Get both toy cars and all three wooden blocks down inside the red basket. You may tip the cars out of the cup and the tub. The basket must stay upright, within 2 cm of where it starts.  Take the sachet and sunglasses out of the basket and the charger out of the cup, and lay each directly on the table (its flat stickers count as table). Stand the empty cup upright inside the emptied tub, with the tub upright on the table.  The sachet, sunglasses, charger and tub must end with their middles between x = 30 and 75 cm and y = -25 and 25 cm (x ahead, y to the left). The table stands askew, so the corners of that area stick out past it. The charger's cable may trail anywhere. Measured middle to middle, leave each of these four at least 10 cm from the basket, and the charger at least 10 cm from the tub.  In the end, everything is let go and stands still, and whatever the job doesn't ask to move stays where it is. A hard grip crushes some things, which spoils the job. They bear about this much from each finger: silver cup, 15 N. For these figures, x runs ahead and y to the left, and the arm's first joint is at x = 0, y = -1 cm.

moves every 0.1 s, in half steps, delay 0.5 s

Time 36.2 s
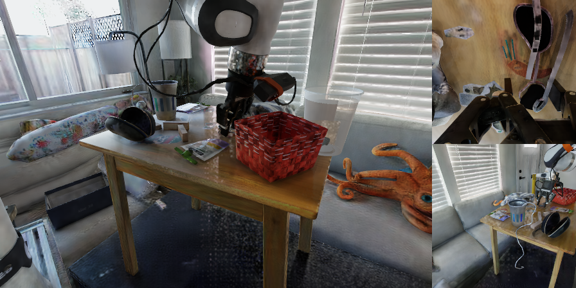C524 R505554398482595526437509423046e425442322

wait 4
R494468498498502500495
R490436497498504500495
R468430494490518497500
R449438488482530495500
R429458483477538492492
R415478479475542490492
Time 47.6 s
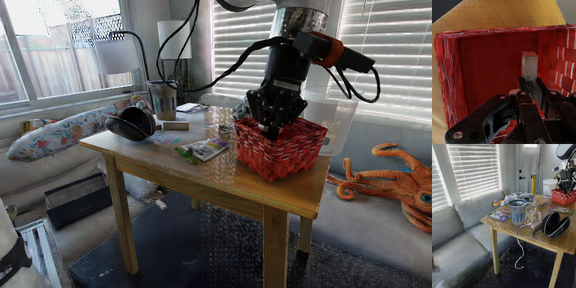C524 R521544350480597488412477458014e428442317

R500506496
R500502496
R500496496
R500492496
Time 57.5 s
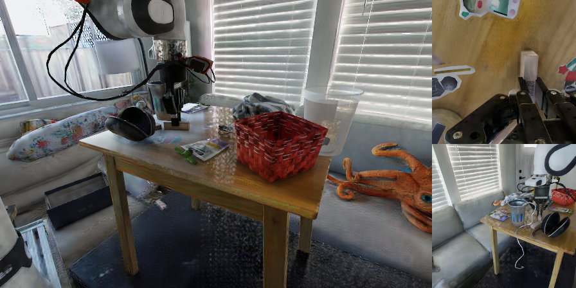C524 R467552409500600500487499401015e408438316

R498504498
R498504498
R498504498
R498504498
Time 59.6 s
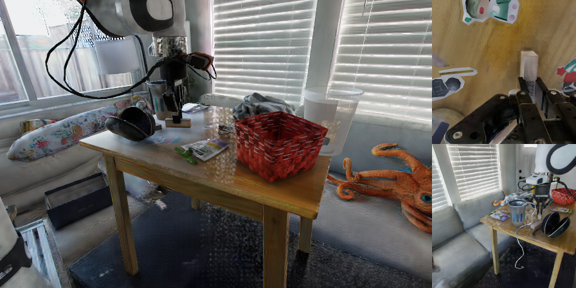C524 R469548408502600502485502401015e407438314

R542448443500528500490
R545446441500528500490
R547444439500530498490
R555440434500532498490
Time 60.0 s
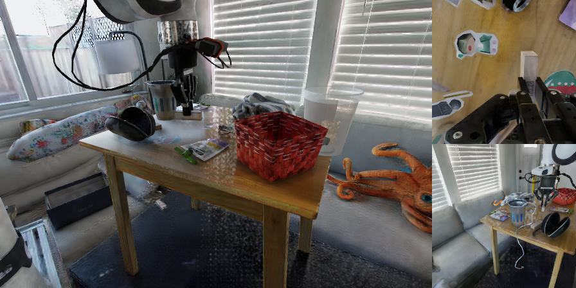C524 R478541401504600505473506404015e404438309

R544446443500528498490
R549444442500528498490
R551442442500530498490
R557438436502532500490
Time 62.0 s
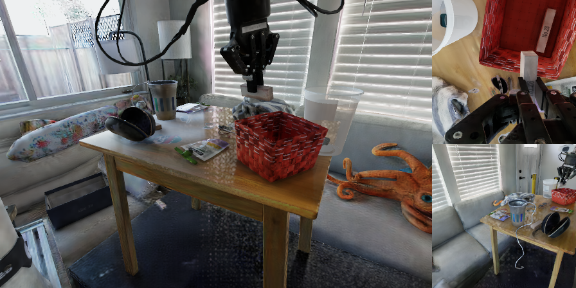C524 R517520363517598511421521442015e400438302

R531570484500512500490
R525570492500510500490
R518564497500508500490
R514556499500506502490
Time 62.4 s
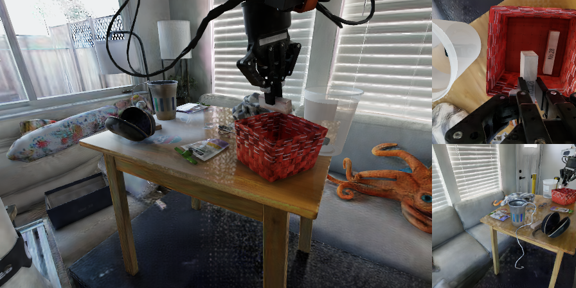C524 R525525356519597511415522451015e404438304

R510544501
R510532499
R508522501
R508516501
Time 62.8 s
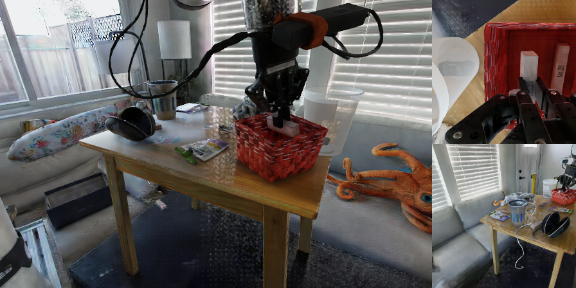C524 R529537354521597510414523455015e409438306

R506512500
R506510502
R506510502
R506512502
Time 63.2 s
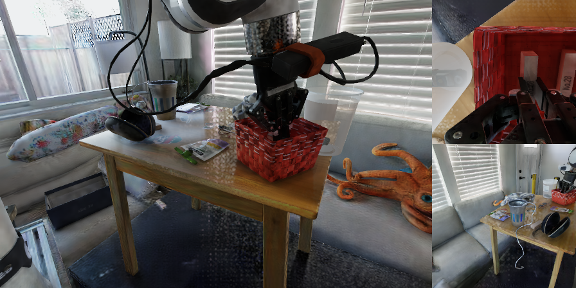C524 R530545354521597509413522455015e413438308

R506508502
R506502502
R506496502
R506494502502504502514
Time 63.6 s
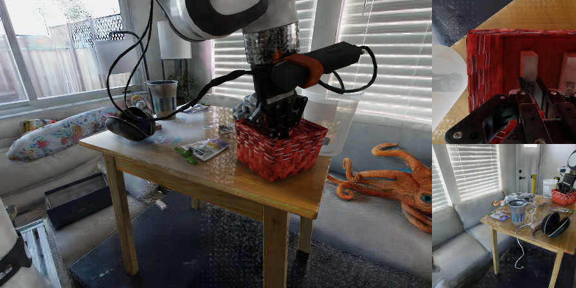C524 R530548354521597509413523455015e415439309

R506494502502504502510
R506494502502502502510
R506494504
R504494504
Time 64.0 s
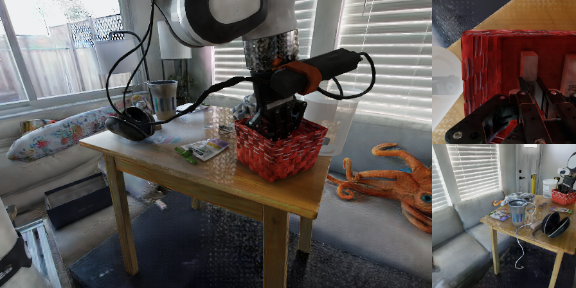C524 R530550354521597509413523456015e416439310

R502496504
hold
hold
hold
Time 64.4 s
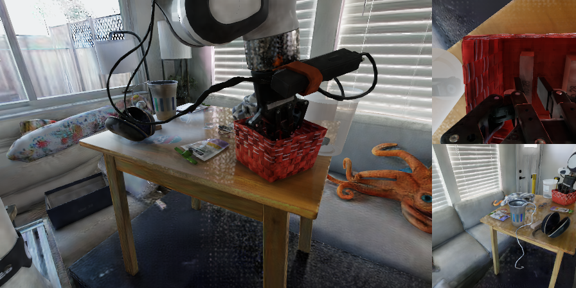C524 R530550354521597510413523457024e416439310

hold
hold
hold
hold
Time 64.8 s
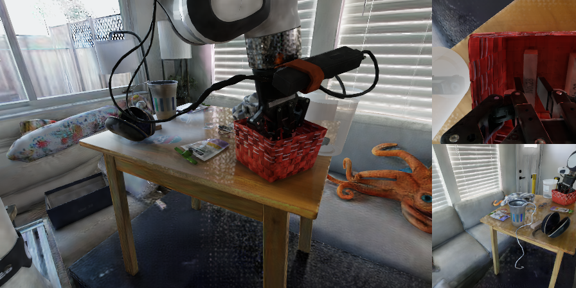C524 R531549355521597510413523457024e416439310

hold
hold
R498466498
R498434498
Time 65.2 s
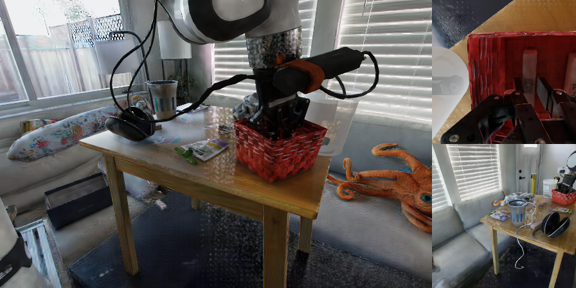C524 R531550355520598510413522457024e416439310

R486392501
R470364502502496502500
R444382520503490508500
R427414535503484512500
R416446550505480516500
R415478560505476518500
R417494562504474520500
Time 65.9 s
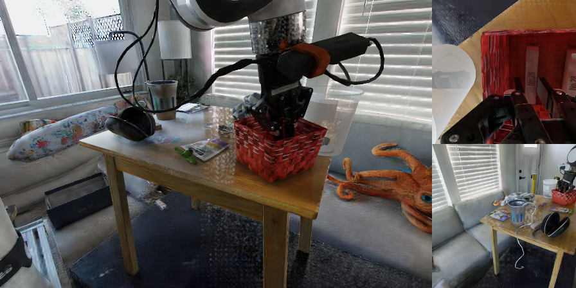C524 R531542355518598510412521457024e414439309

R419500562504472520500
R445500542505480514500
R447504540505480514508
R443510544505480516508
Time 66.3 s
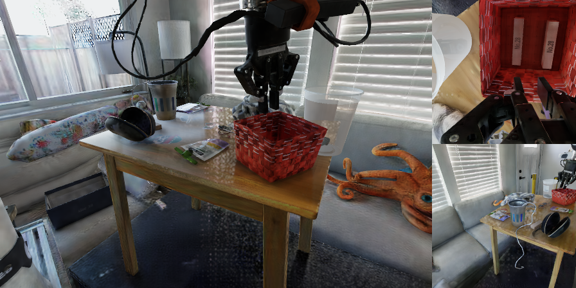C524 R521528360511599513414516451024e407438304

R434516551505476518506
R453514541503482514500
R452516545503480514500
R448518546503480516500
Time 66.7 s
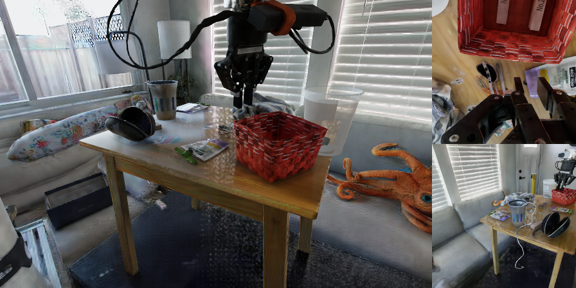C524 R510528369498599516419508442025e407438304

R438520555505476518500
R455516543503482514500
R454518545503482514507
R450518546505480516507
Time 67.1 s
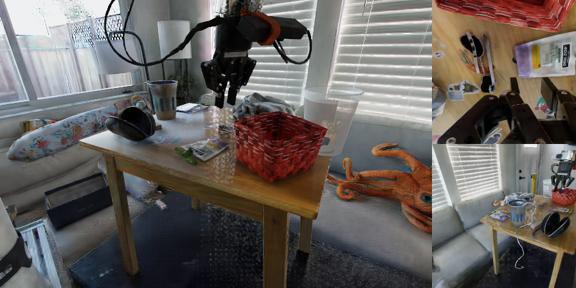C524 R501530376488598518424503435033e408438305

R440520554505476518505
R457516541503482514500
R454518545503482514500
R450520546505480516500
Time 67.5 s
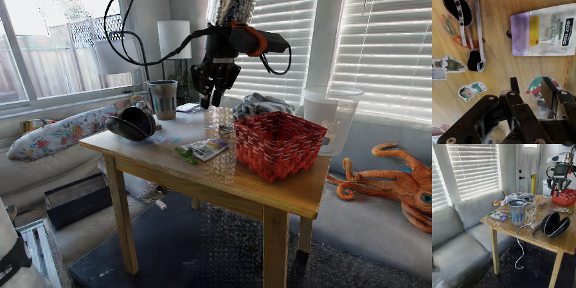C524 R492532383477596519430498428034e410438307

R440522554504476520500
R457518541503482514500
R454520545503482514507
R450520548505480516507
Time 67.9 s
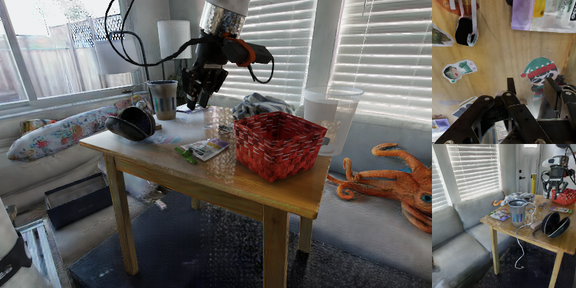C524 R483534390467593519438494422040e412438310

R440520556506478521505
R457518541503482514500
R457522543503482514500
R457522541503482514500
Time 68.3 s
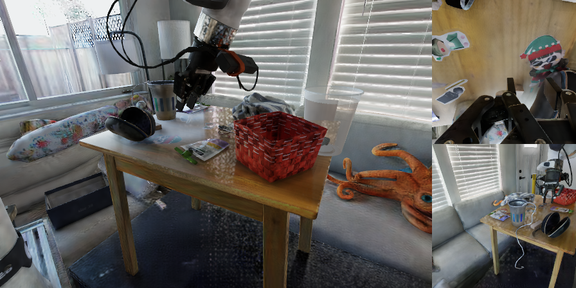C524 R474537397457589517446490416041e415439314

R455522541505482514500
R459520537503484512500
R474516526503488508500
R481520517502492506500
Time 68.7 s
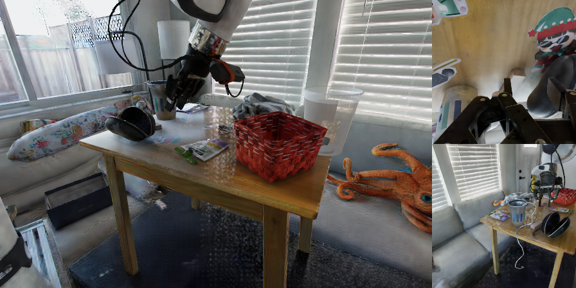C524 R465539404448584515455488411047e418440319

R485522509
R486522505
R486522503
R486522503
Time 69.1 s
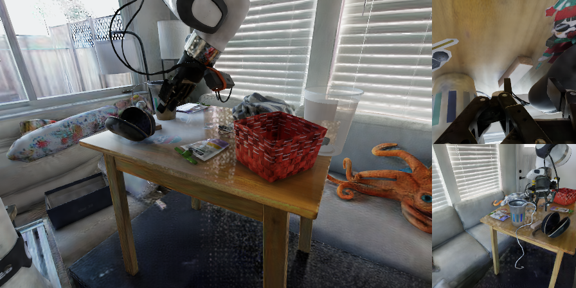C524 R458541410441580512463486408047e420441323

R486524501
R488526501
R488528501
R494524502
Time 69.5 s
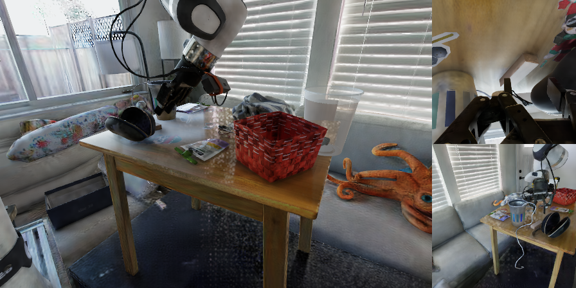C524 R455543412438578510466485407047e422441325

R496522500
R500518500
R502516500
R502516500
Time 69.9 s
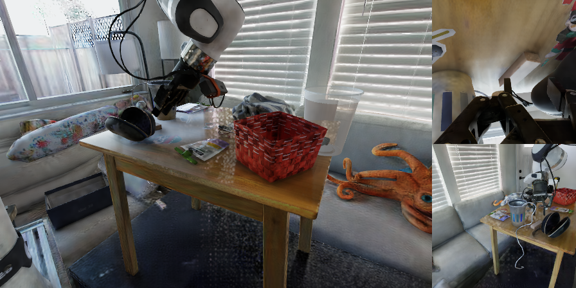C524 R453545412437577510467485407047e422442326

R502516500
R500512498
R500508496
R500502496
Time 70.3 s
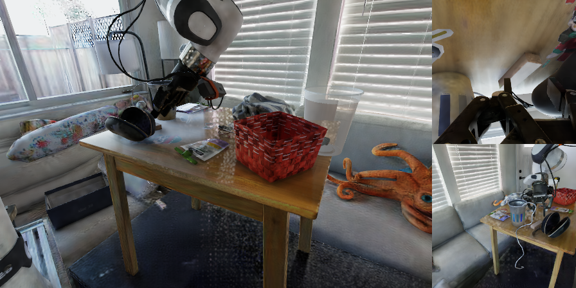C524 R452546412437577509467484407047e422442326

R502496496
R502494496
R500494498
R498494498
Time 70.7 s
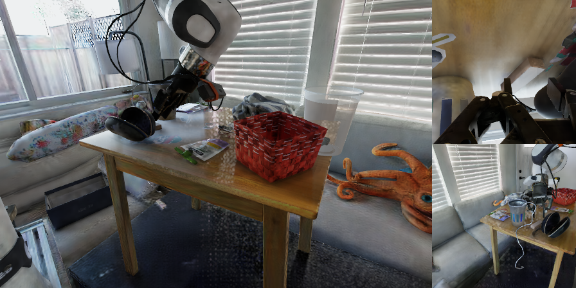C524 R452548413438578510466485407047e422442326

R496496498
R496496498
hold
hold
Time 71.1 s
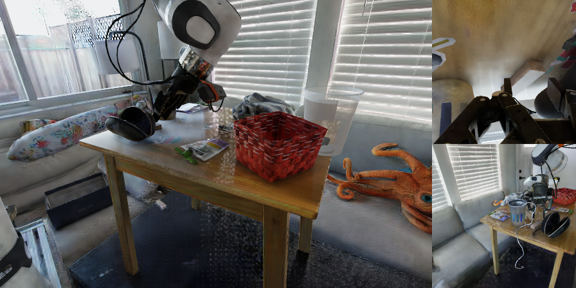C524 R453548413439578510466486407047e422442326

hold
hold
hold
R494510502
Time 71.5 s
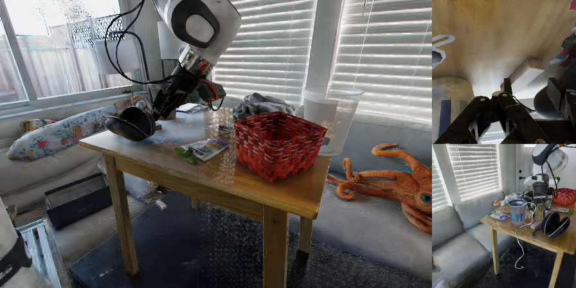C524 R452547412439578511466486407047e421441326

R490516503
R486520505
R490518505
R489518507
R491518507
R489518507
R489520507
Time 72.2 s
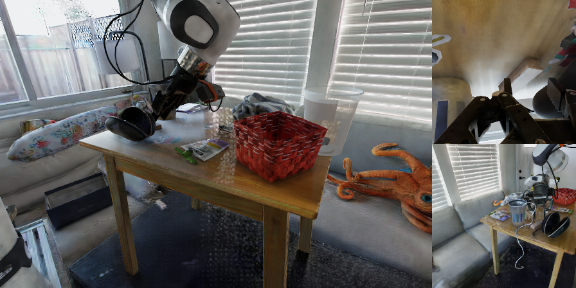C524 R451548412439578511466486407047e421441326

R489518507
R493514508
R497510508
R499508508
